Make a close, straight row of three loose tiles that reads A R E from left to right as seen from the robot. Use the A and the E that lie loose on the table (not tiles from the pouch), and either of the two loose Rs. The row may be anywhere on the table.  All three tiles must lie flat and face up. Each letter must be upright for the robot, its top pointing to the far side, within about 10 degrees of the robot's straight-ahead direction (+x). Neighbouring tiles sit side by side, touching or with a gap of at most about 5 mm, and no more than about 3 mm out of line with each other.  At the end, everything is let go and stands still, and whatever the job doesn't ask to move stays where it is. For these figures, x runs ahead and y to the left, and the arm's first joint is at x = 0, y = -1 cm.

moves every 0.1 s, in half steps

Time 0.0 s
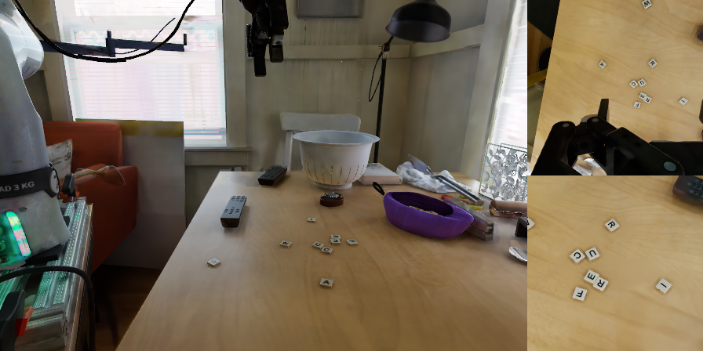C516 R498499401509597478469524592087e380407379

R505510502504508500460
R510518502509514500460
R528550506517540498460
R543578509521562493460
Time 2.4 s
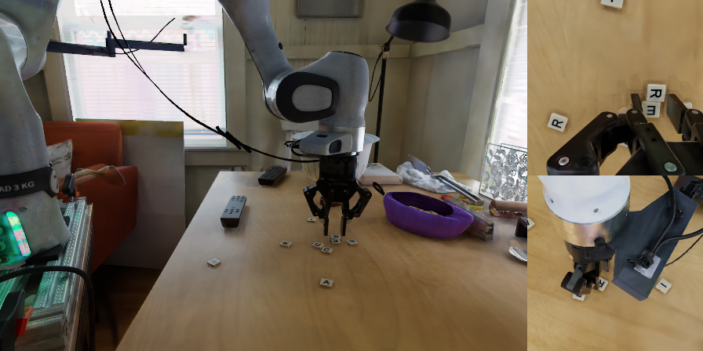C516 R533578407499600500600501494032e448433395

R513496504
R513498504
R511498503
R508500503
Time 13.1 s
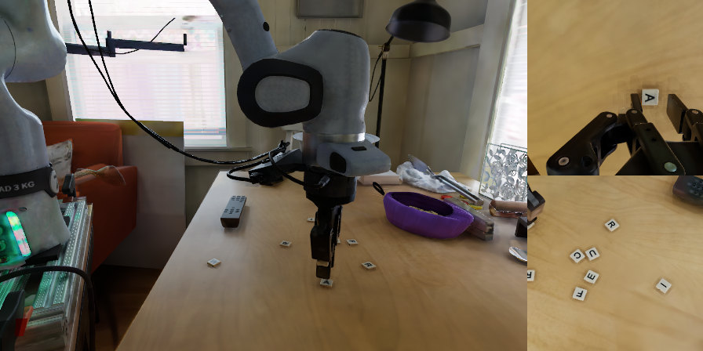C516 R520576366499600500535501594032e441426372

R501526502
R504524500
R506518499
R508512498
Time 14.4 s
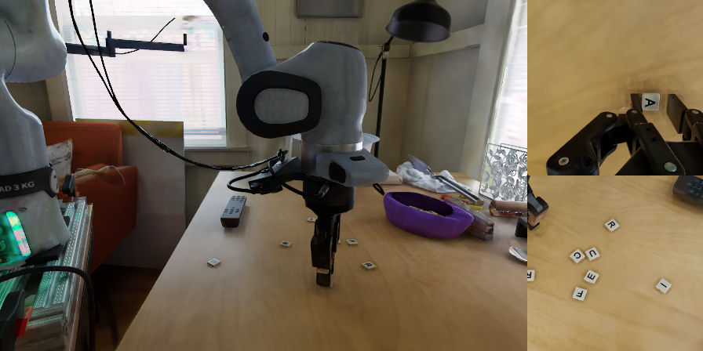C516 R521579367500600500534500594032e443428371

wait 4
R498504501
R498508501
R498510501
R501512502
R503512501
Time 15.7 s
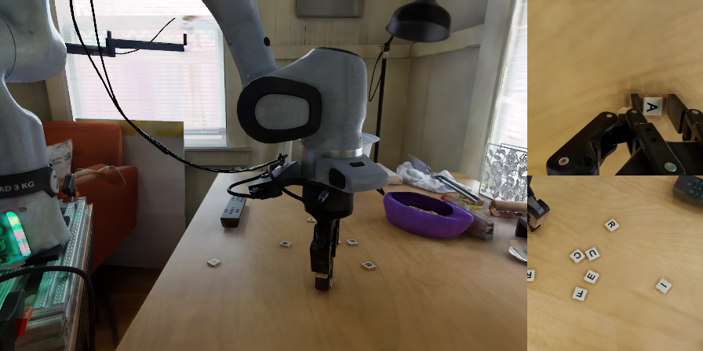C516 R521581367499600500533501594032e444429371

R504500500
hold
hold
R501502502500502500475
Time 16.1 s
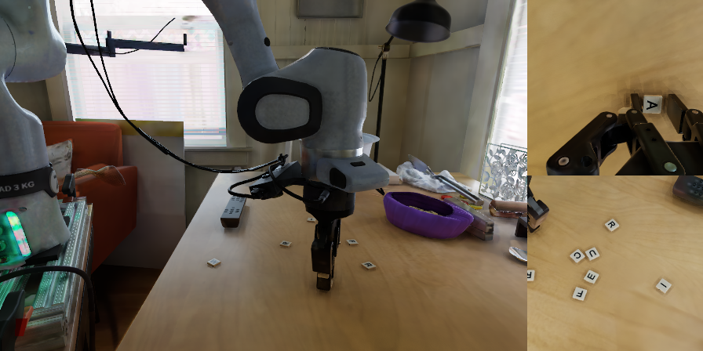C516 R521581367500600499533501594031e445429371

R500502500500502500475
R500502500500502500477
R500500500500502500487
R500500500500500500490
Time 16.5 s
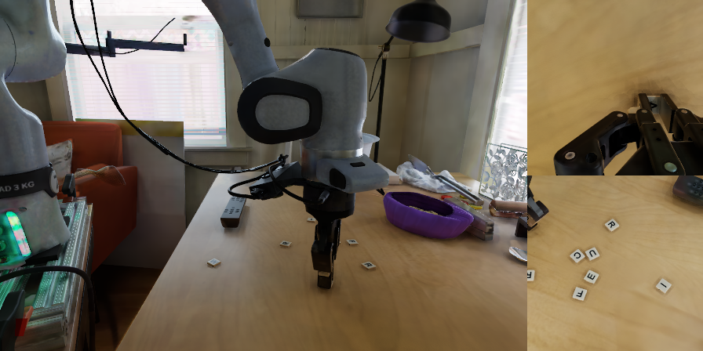C516 R521581367500600499534501594017e445429371

R500500500501500502490
R500500500501500502490
hold
hold
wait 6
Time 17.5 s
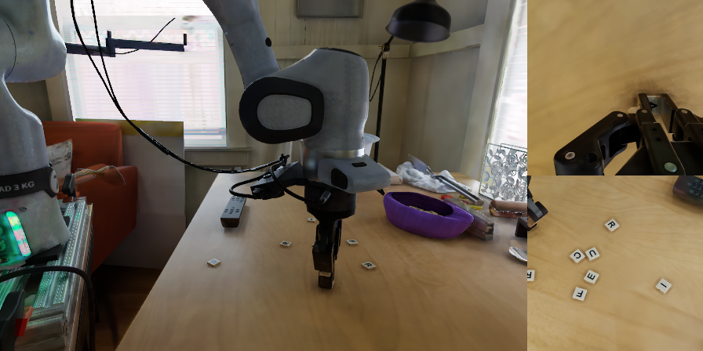C516 R521581367499600499534501594017e445429371

hold
hold
hold
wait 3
R498486501
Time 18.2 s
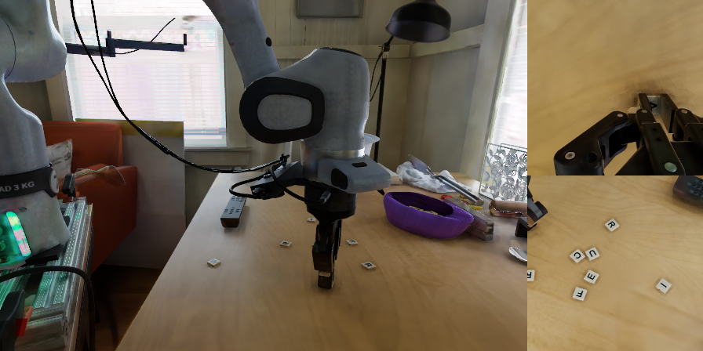C516 R521581366499600500534501594017e445429371

R498474501
R513460516502516499490
R527446531501532497490
R560448564499572498490
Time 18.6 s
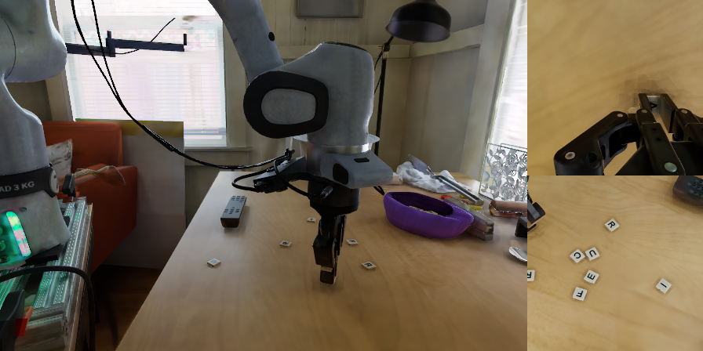C516 R523578368499600501543500590017e445429372

R586454593499602498490
R596472603497612499490
R597490601497608499490
R575514567497580499490
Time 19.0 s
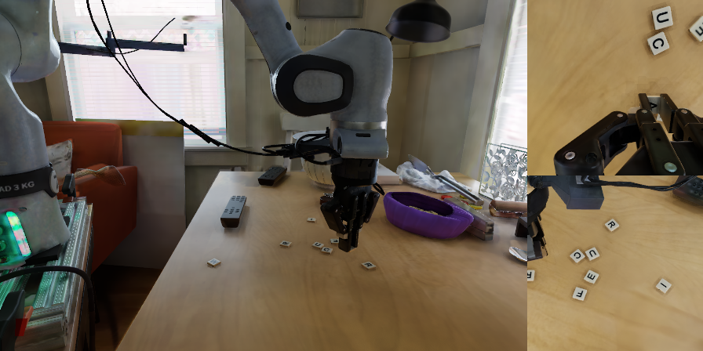C516 R535573384499600501581500558017e447430381

R554530535497556499490
R533536508497532499490
R521534493497518499490
R516524492497510499490
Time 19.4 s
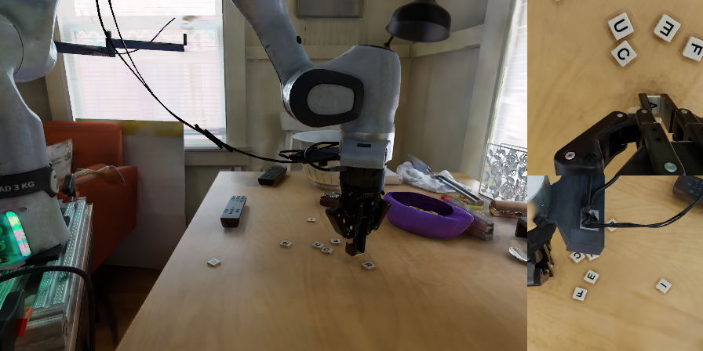C516 R538579386498600501590501544017e451435384

R516516496496508497490
R515508499498506496490
R515502499497504495490
R515498499497504495490
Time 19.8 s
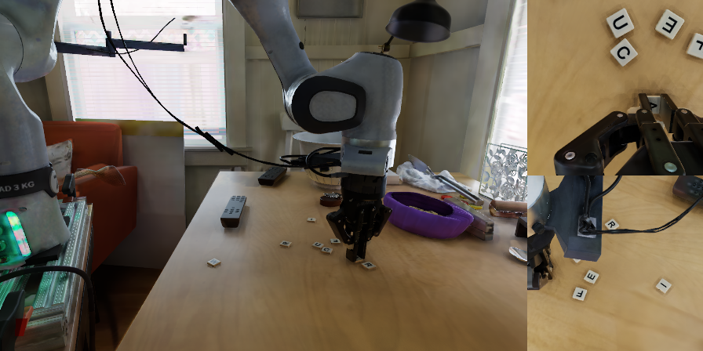C516 R538581386497600501590502543017e453436384

R514498497497504495490
R516496496497504495490
R516496496497504495490
R516496496497504495490
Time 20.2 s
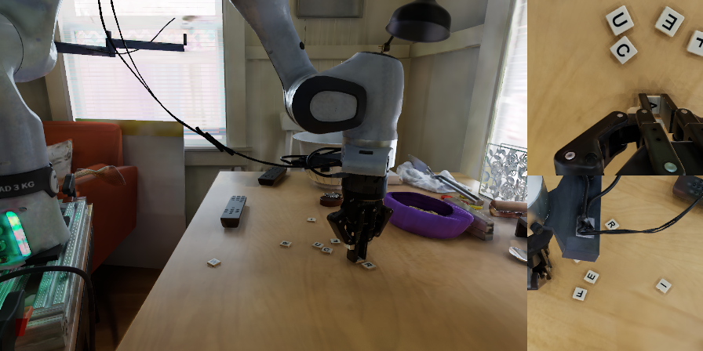C516 R539581385498600501590502543017e453437384

R514498497497504495490
R514498497
R512498501
R508500503
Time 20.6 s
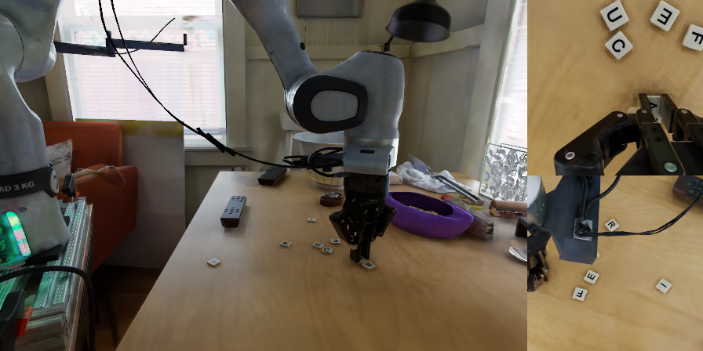C516 R540580385499600500591501542017e453437385

R505500502
hold
hold
hold
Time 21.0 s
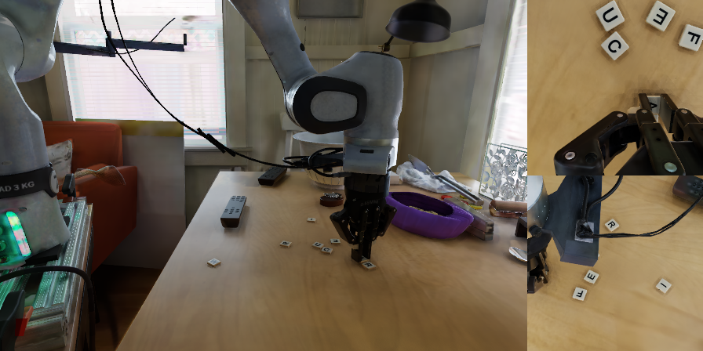C516 R541580385500600499591500541017e453437385

hold
hold
hold
R498500501501500502515
R498500501501500502515
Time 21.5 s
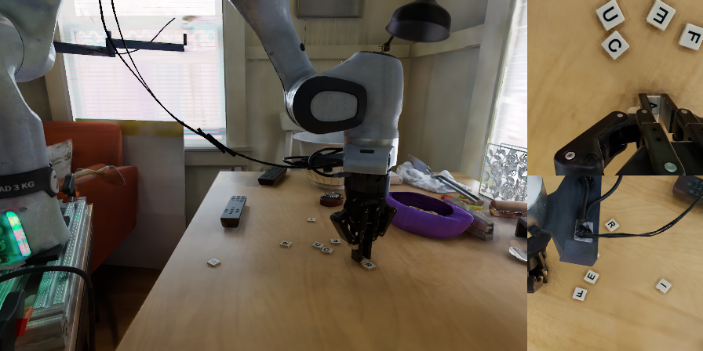C516 R541580385500600499591500541021e453437385

R498500501501500502515
R498500501501498502507
hold
hold
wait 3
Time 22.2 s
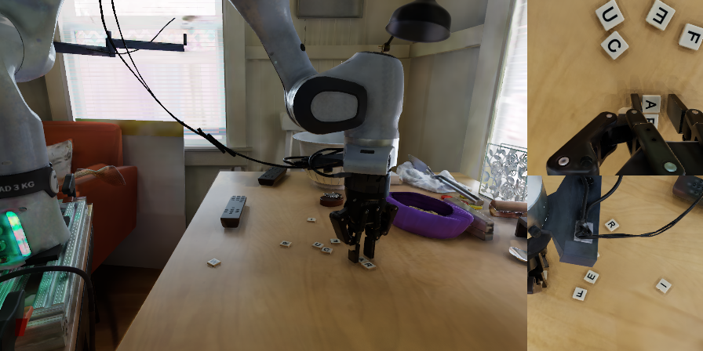C516 R541580385500600500591500541032e453437385

hold
hold
R499486498
R499472498
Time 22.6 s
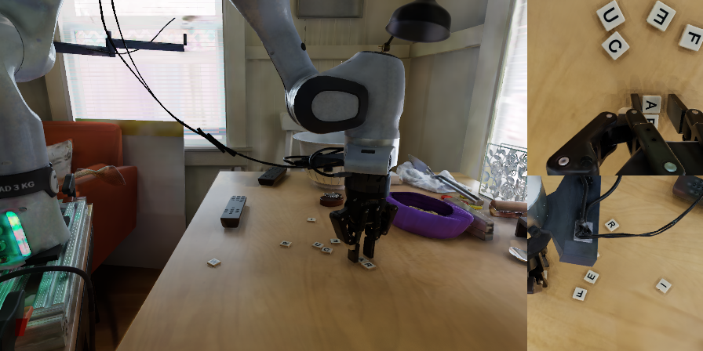C516 R541580385499600500591501542032e453437385

R495460507500486500500
R490450516500472500500
R475454540500434500500
R462462558499400498500
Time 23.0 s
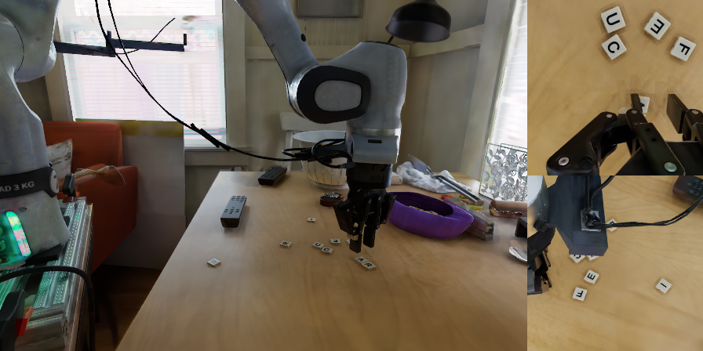C516 R541576389499600501581500558032e451435385

R450474569499376498500
R442482571497364499500
R446488557496380497500
R455492544497396495500
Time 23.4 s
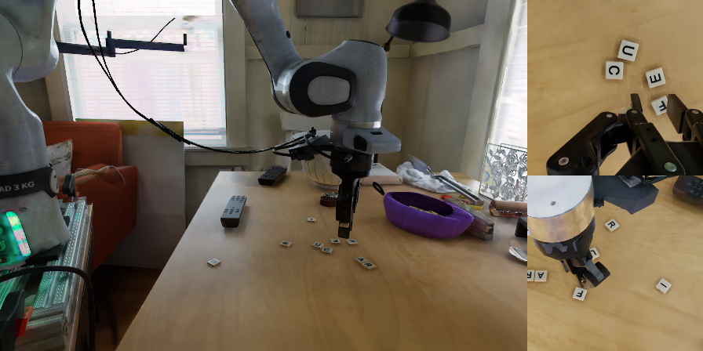C516 R536575401497600502532499595032e450433384

R467498524497428495500
R476502510497454495500
R484510499496474493500
R488516495496486493500
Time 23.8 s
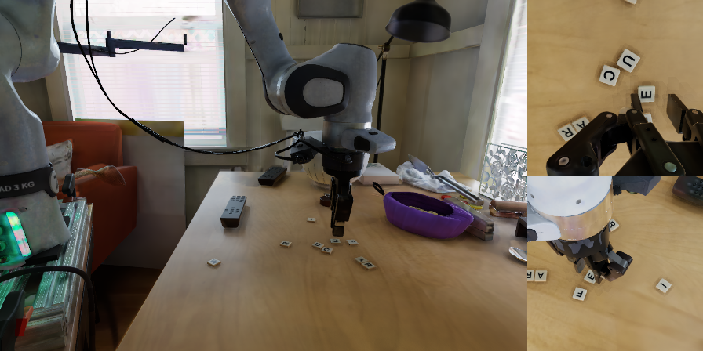C516 R533576404497600501509499600032e449433383

R490518494496492493500
R493522495497494495500
R497518495497496495500
R499512494497496495500
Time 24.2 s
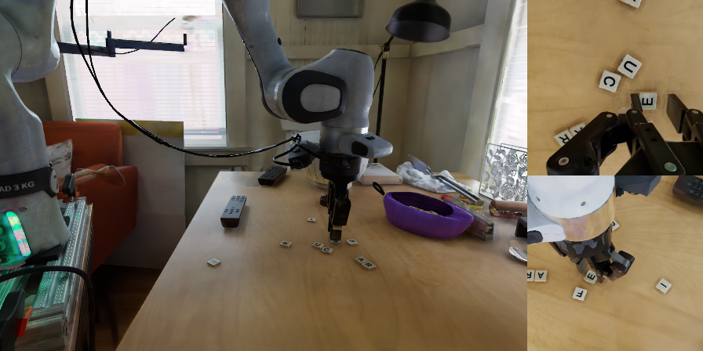C516 R532578404497600501507499600032e450433383

R501506493496496493500
R502504495496496493500
R502502495496496493500
R501502493497498495500
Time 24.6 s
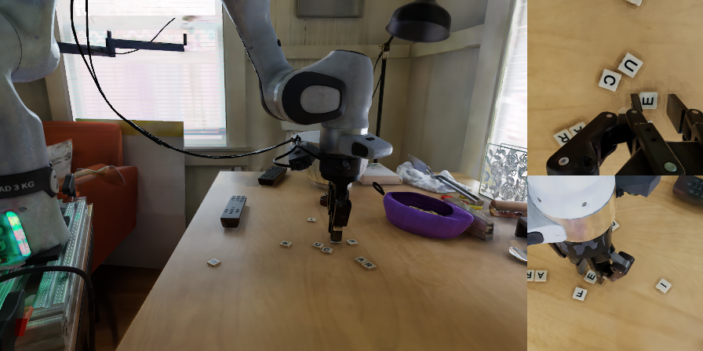C516 R532578404498600501506499600032e450433383

R499504494
R497502495
R496500497
hold
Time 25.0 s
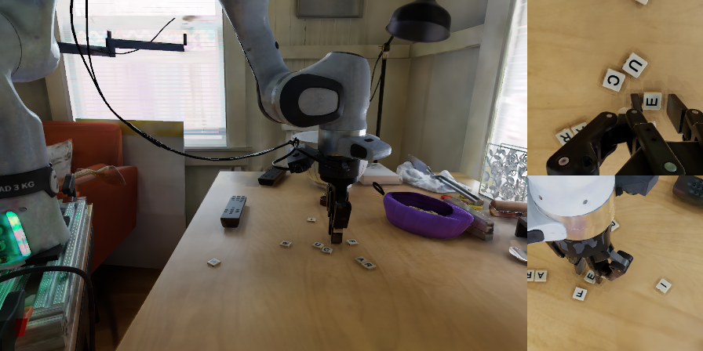C516 R532579403499600500505500600032e450433383

hold
hold
R498496501
R498496501
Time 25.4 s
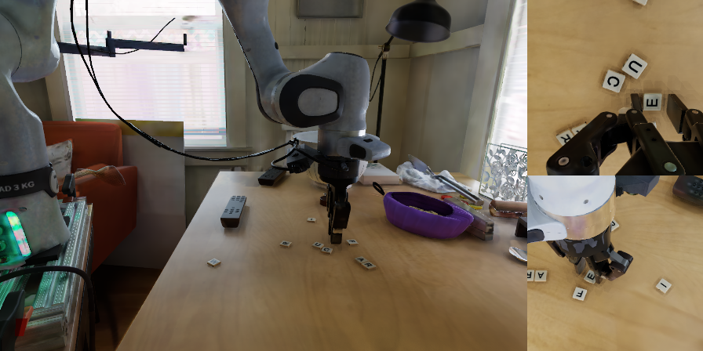C516 R532579403499600500506500600032e450433383

R498496501
R498496501
hold
hold
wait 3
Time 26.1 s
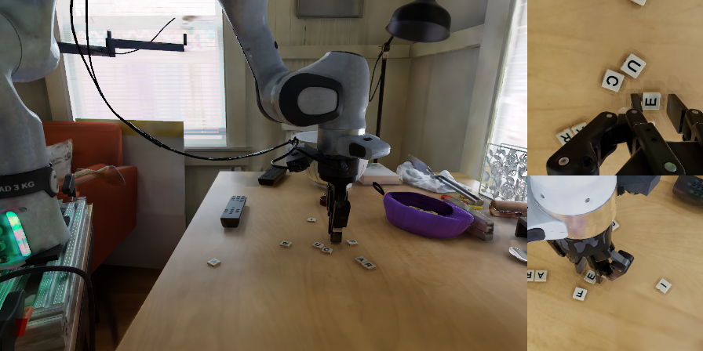C516 R532579403499600500506500600032e450433384

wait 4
R503504501
R503508501
R503512501
R503514501
R504516503
R504516503
R505516502
R505516502
R506516503
R506514503
R506514503
R508514503
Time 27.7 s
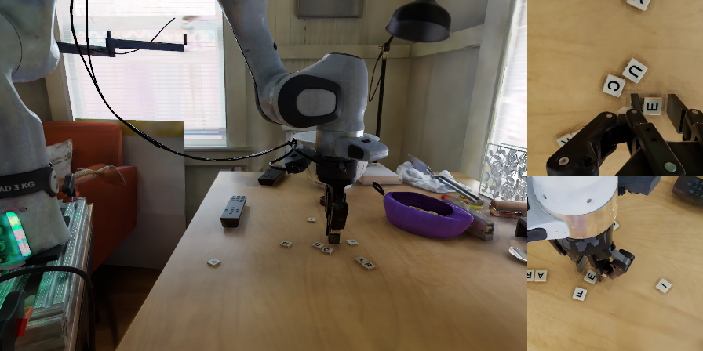C516 R531580403499600500506501600032e450433384

R510510502501498497475
R510506502501498497475
R510502502501500497477
R507500501500500500487
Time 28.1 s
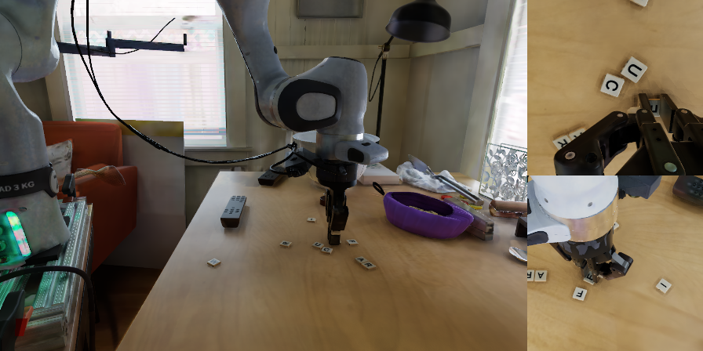C516 R532581404500600500506500600017e451434384

R504500500500500500491
R502500499500500500491
R499500498500500500491
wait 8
R497486499
R497470499
R499456494500490500490
